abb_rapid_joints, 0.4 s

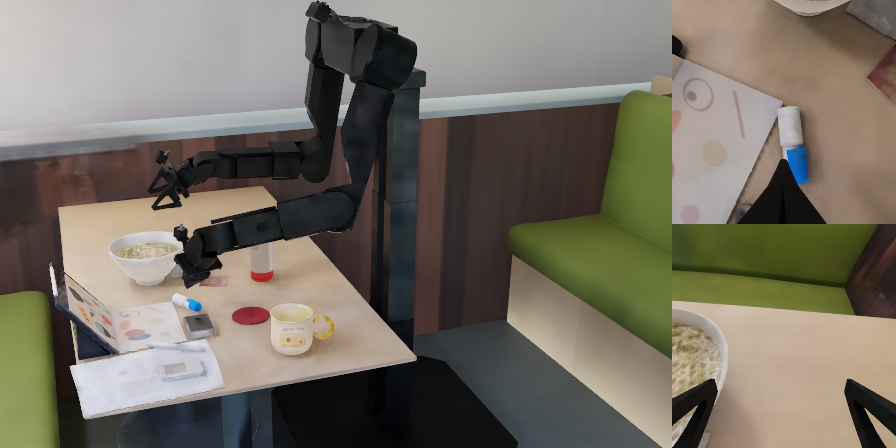R joints -6 8 0 -87 1 1 35, 613 -270 177, 85 -9 -52, -1 -99 16, 99. L joints 25 -14 -24 59 4 -49 -35, 581 108 73, 29 -47 -83, -90 -44 -6, 0. Torso joints 0. Base. Camera 794 1914 879, -29 -89 -34, -95 31 0
T_ROB_R: MoveAbsJ [-6.3,8.2,-0.2,-86.5,1.1,0.6,34.7], vmax, fine, tool0;
T_ROB_R: g_MoveTo 99.3;
T_ROB_L: MoveAbsJ [24.8,-14.4,-23.8,59.2,3.8,-48.9,-35.1], vmax, fine, tool0;
T_ROB_L: g_MoveTo 0.0;
Set_torso [0.0];
Set_base [0.0,0.0,0.0];

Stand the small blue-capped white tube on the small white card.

T_ROB_L: MoveAbsJ [24.5,-14.4,-23.8,59.2,3.8,-48.1,-31.1], vmax, fine, tool0;
T_ROB_L: g_MoveTo 40.0;
